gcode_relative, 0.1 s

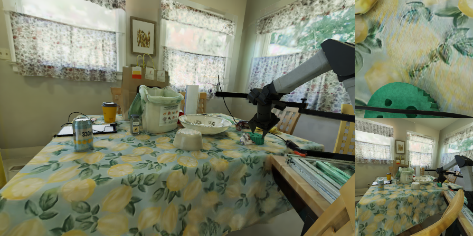R 131 -448 54, -33 -56 -76, -69 69 -22, 53. Camera 445 349 276, 14 -97 -22, -99 -16 7

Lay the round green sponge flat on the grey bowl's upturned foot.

G91 G1 X-0.5 Y1.0 Z-5.2 A0.5 B0.3 C0.3 S52.2
